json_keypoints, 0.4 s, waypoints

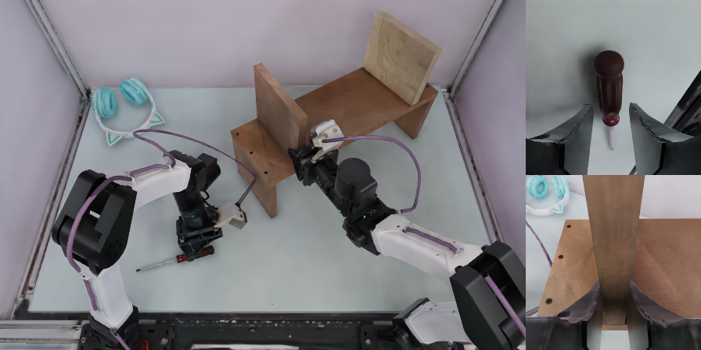R 355 -69 228, 85 53 -2, 53 -85 1, 19. L 204 177 28, -34 -15 -93, -91 -21 36, 35. Camera -174 -18 949, 54 2 -84, 1 -100 -2
{"right": {"points": [253.3, -132.9, 230.4, 344.3, -52.2, 228.0, 365.2, -85.4, 228.3]}, "left": {"points": [244.2, 195.4, 139.6, 178.7, 171.5, 38.2, 228.6, 182.9, 18.2]}}

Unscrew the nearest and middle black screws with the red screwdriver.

{"right": {"points": [252.6, -132.7, 230.2, 348.9, -60.5, 227.6, 359.6, -77.4, 227.8]}, "left": {"points": [239.1, 195.4, 129.1, 176.9, 172.9, 26.0, 222.2, 183.6, 8.3]}}
